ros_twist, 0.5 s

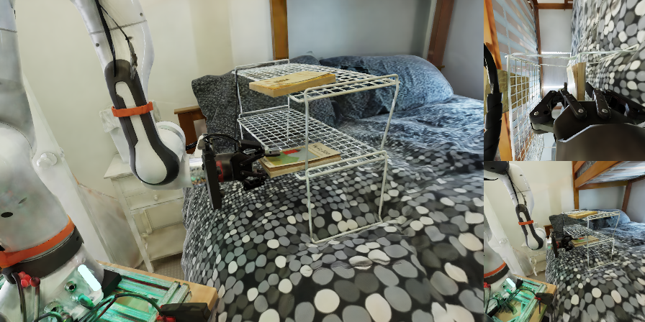R 374 -378 164, 38 -92 -3, -1 3 -100, 49. Camera -215 -561 475, 82 39 -43, 37 -92 -13

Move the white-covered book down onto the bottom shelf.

twist: {linear: {x: -0.010, y: -0.064, z: 0.001}, angular: {x: 0.00, y: 0.00, z: 0.13}}
gripper: {position: 0.087}
